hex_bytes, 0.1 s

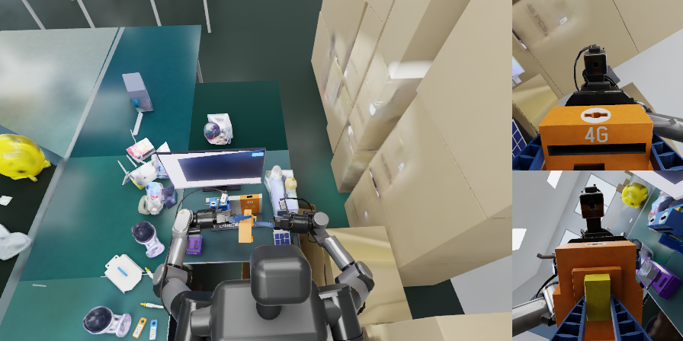R -1 1151 481, -100 -4 5, -1 88 48, 23. L -36 1136 506, 99 -3 10, 3 -87 -50, 84. Camera 1450, 0 83 55, 100 0 0

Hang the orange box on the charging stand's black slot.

7F97FF804800800800EF6800800800800800800583
